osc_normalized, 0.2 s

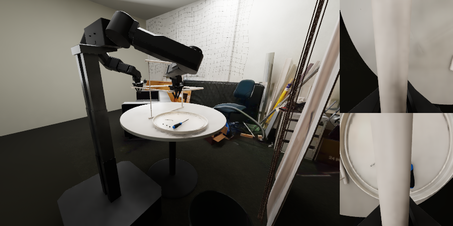R 384 -235 215, 9 1 -100, 0 -100 -1, 20. L 377 237 207, 9 0 -100, 1 -100 0, 23. Camera -384 -854 409, 71 63 -31, 67 -75 0

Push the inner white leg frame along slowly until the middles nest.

[0.022, 0.014, -0.002, 0.028, -0.016, 0.005, 0.61, -0.001, 0.001, 0.040, 0.014, 0.000, -0.007, 0.52]
